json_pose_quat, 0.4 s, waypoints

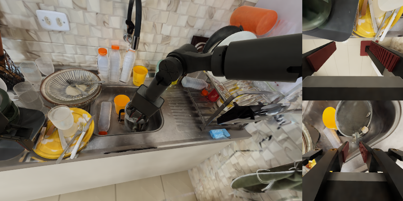R 503 72 201, 27 9 -96, -59 -77 -23, 31. L 376 454 263, 0 -1 -100, -3 -100 1, 86. Camera 161 179 721, 62 -29 -73, -20 -96 21
{"right": {"position": [0.503, 0.072, 0.201], "rotation": [0.086, -0.934, 0.327, -0.113], "gripper": 0.031}, "left": {"position": [0.376, 0.454, 0.263], "rotation": [0.007, 1.000, -0.013, 0.001], "gripper": 0.086}}

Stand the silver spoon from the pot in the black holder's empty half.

{"right": {"position": [0.515, 0.075, 0.158], "rotation": [0.089, -0.934, 0.326, -0.114], "gripper": 0.030}, "left": {"rotation": [0.006, 1.000, -0.013, 0.000]}}
